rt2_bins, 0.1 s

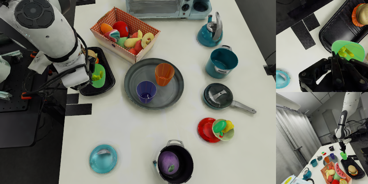R 411 -114 122, 6 14 -99, 49 86 15, 4. Camera 559 -465 692, 4 45 -89, 100 -9 0

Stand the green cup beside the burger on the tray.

0 125 133 125 127 128 128 254
